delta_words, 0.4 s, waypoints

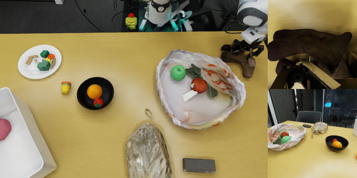R 573 795 619, 0 100 1, 95 0 -31, 70. Camera 818, 0 88 47, 100 0 0

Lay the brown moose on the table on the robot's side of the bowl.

R right 2 up 7 away 2 tipnear 1 close 1
